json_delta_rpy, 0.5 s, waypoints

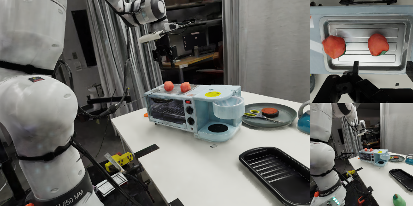R 544 400 316, 2 -2 -100, -34 94 -3, 77. Camera 86 -431 467, 37 87 -33, 88 -44 -18

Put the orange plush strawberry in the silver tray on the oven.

{"arm": {"position": {"x": -6.0, "y": 3.5, "z": 6.8}, "rotation": {"roll": 1.4, "pitch": 0.9, "yaw": 1.0}, "grip": 0.86}}
